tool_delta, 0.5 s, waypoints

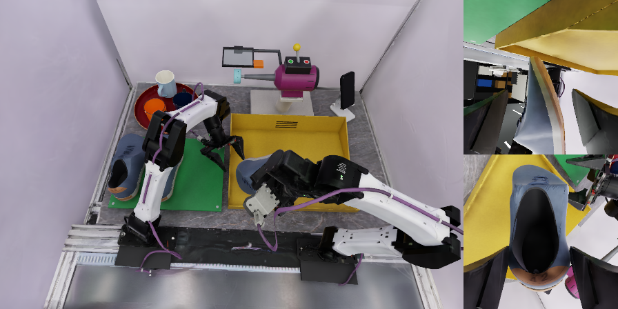R 130 639 298, -37 86 35, -60 -51 62, 76. L 15 799 431, 34 77 -54, 77 11 63, 82. Camera 903, 1 86 50, 100 -2 0

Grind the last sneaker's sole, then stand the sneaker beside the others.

R500501499500500500461 L442501528498500501501
